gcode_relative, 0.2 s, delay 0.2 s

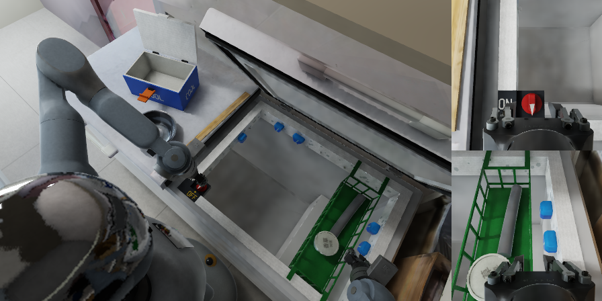R 478 -424 -25, 58 1 -82, 2 -100 0, 31. L 317 170 -3, 22 0 -98, 1 -100 0, 54. Camera 117 -136 883, 36 31 -88, 65 -76 0

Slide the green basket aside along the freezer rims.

T1 G91 G1 X0.0 Y0.0 Z0.0 A0.0 B0.0 C0.0 S30.4
T2 G91 G1 X-0.1 Y0.4 Z5.2 A0.1 B-0.8 C-0.2 S54.0
